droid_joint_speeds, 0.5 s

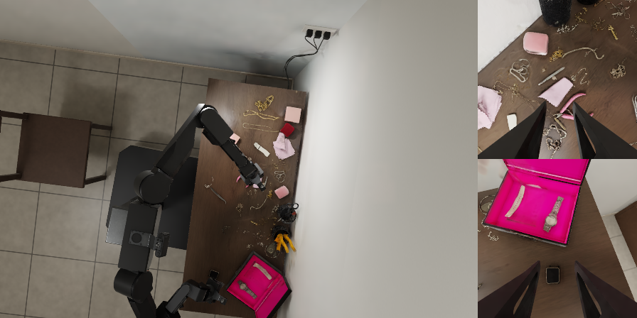R joints -26 51 56 -127 -35 -74 70, 371 -276 134, 56 -10 -82, -19 -98 0, 51. L joints 62 -62 -89 98 72 -2 -39, 438 287 98, 37 -31 -88, -65 -76 -1, 40. Camera 283 426 2003, 3 -3 -100, 98 20 2

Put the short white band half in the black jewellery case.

[0.00, 0.00, 0.00, 0.00, 0.00, 0.00, 0.00, 0.48, -0.19, -0.34, 0.00, -0.16, 0.15, 0.01, 0.32, 0.56]
